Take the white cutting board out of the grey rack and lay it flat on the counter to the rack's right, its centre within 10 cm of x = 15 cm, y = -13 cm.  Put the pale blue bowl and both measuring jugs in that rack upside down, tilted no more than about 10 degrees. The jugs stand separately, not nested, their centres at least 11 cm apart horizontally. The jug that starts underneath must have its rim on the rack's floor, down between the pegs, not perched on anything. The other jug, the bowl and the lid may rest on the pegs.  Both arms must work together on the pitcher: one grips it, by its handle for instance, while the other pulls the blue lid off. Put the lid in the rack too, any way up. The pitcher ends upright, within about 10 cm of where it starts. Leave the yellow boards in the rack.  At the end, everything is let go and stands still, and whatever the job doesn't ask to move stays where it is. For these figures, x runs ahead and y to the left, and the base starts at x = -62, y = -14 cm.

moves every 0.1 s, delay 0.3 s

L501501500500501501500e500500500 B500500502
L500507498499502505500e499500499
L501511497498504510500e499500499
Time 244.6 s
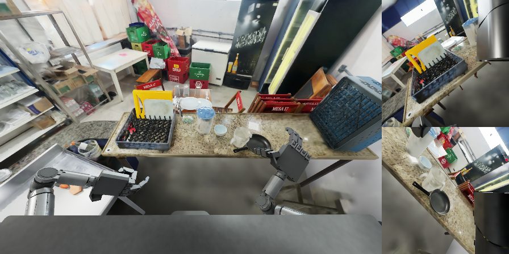C547 R616652355489573567401496488162e615623254 L406678332473536590596503527168e392627249 E500547

L503513496498506514500e498499500
L503514497499508517500e498499500
L502513499501510520500e497499500
L501508503504511523500e496498500
L501502507507512524500e495498500
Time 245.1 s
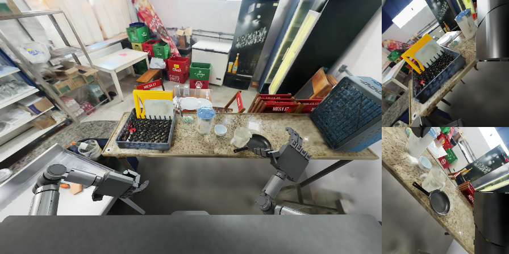C547 R616652355489573567401496488162e615623254 L408682331474533591596520520168e392626249 E500547

L502495511510512525500e495498500
L506486515514513524500e494497499
L512477518517514522500e493497499
L517470518519514520500e492497499
L524463517521515517500e491497499
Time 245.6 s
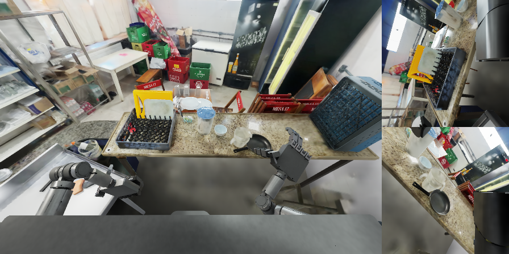C547 R616652355489573567401496488162e615623254 L409682336484510598580559507168e390625249 E500547

L530458514523514513500e491496499
L534455508522514509500e491496499
L536456502520514507500e491497499
L535459498519512504500e492497499
L532463495516511502500e492497499
